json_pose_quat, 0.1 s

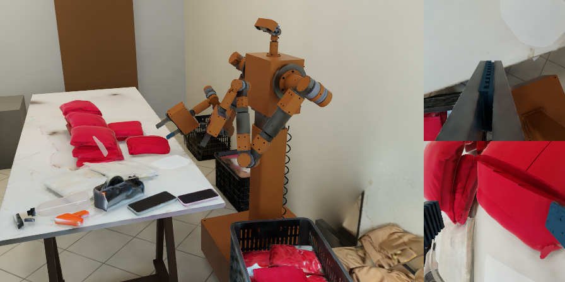R 521 -105 104, 82 -21 -53, -57 -31 -76, 86. L 415 183 130, 44 -16 -88, -34 -94 1, 0. Camera 950 1736 739, -32 -88 -34, -94 35 0
{"right": {"position": [0.521, -0.105, 0.104], "rotation": [0.202, -0.681, 0.550, -0.439], "gripper": 0.086}, "left": {"position": [0.415, 0.183, 0.130], "rotation": [0.044, 0.956, -0.167, 0.238], "gripper": 0.000}}

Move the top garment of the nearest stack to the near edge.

{"right": {"position": [0.518, -0.105, 0.117], "rotation": [0.201, -0.678, 0.552, -0.441]}}
